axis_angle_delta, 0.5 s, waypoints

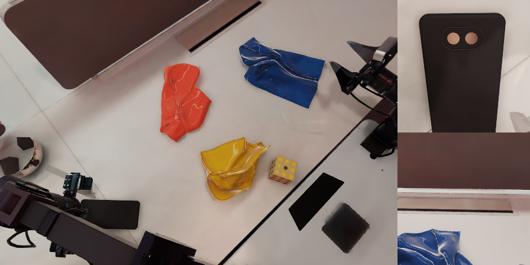R 248 -290 172, 100 4 -1, 4 -100 1, 88. L 381 491 97, -1 -1 -100, 72 -69 0, 88. Camera 168 316 743, 28 -25 -93, -66 -75 0

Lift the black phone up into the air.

left position: -0.1 -1.3 -8.9; rotation: 0.06 0.39 0.92 0.9
